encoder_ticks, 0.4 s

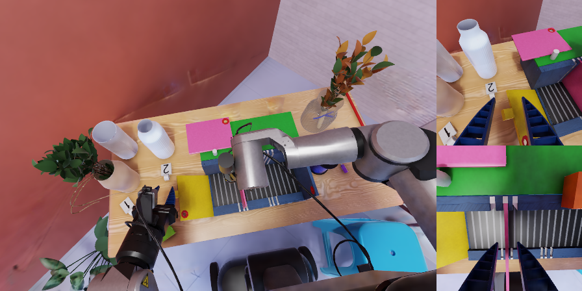R joints -93 -19 81 -81 -78 77 -4, 360 65 164, 14 -1 -99, -3 -100 1, 29. L joints 22 23 30 -141 -124 -67 -70, 341 316 247, 79 -22 -58, -26 -96 0, 40. Camera 199 138 895, 37 -2 -93, -19 -98 -5
989,1837,2974,1132,1159,2929,2002,29,2295,2313,2391,439,639,1284,1249,40

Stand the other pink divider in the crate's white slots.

965,1823,2955,1115,1140,2951,2005,30,2295,2313,2391,439,639,1284,1249,40
